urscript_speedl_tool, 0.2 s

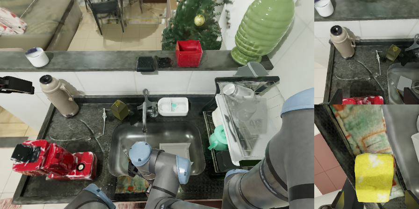R 22 817 112, 23 96 -16, 37 6 93, 88. L -372 347 273, -4 88 48, 100 3 2, 88. Camera 906, 1 83 56, 100 -1 0

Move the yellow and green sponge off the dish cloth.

speedl(in_tool([0.002, 0.006, 0.117, 0.00, -0.01, 0.02]), a=5) # right
rq_move(0) # right
speedl(in_tool([0.000, 0.000, 0.000, 0.00, 0.00, 0.00]), a=5) # left
rq_move(0) # left
